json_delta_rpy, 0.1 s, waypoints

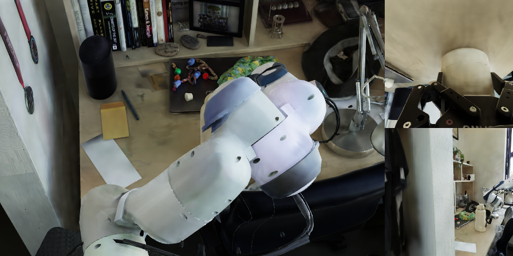R 519 -71 42, -17 70 -69, -97 -23 0, 86. Camera -338 -253 1175, 61 19 -77, 28 -96 -1

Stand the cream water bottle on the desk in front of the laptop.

{"arm": {"position": {"x": -0.7, "y": -0.9, "z": -3.0}, "rotation": {"roll": -0.4, "pitch": 0.1, "yaw": 0.1}, "grip": 0.53}}
